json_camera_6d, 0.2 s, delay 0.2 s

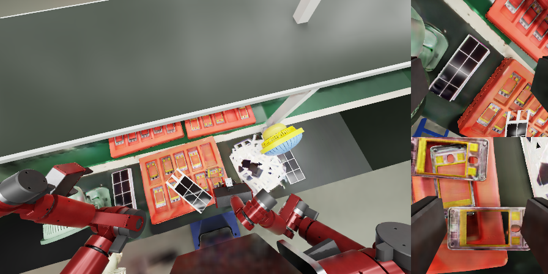R 101 227 758, -7 -10 99, 98 -17 6, 54. L -460 160 584, -8 5 100, 57 -82 9, 78. Camera 904, 0 -31 -95
{"right": {"position": [0.101, 0.227, 0.758], "rotation": [-0.161, -0.981, -0.110, 0.984, -0.168, 0.056], "gripper": 0.054}, "left": {"position": [-0.460, 0.160, 0.584], "rotation": [-0.819, -0.572, -0.038, 0.568, -0.818, 0.091], "gripper": 0.078}}

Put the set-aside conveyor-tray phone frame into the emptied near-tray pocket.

{"right": {"position": [0.108, 0.234, 0.755], "rotation": [-0.165, -0.980, -0.110, 0.984, -0.171, 0.057], "gripper": 0.054}, "left": {"position": [-0.460, 0.160, 0.584], "rotation": [-0.819, -0.572, -0.038, 0.568, -0.818, 0.091], "gripper": 0.078}}
